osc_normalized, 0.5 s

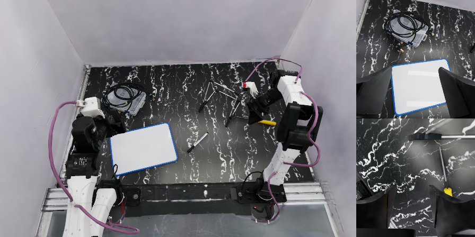R 322 -299 102, -1 56 -83, 80 -49 -35, 60. L 239 294 249, 93 -2 -37, 5 -98 17, 88. Camera -176 30 968, 50 1 -87, -2 -100 -2

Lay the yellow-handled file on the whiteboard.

[0.089, -0.397, -0.078, -0.047, -0.216, 0.145, -0.15, 0.000, 0.000, 0.000, 0.000, 0.000, 0.000, -1.00]
